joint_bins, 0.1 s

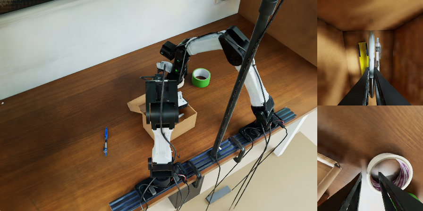R joints 24 126 91 -44 -2 -12, 419 -64 27, 15 11 -98, 56 -83 -1, 36. L joints -29 92 49 -40 14 57, 221 78 47, -3 -27 -96, -100 -7 6, 10. Camera -395 496 1045, 55 -32 -77, -50 -86 0

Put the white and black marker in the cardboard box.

128 128 128 127 127 129 0 128 128 128 128 128 128 64
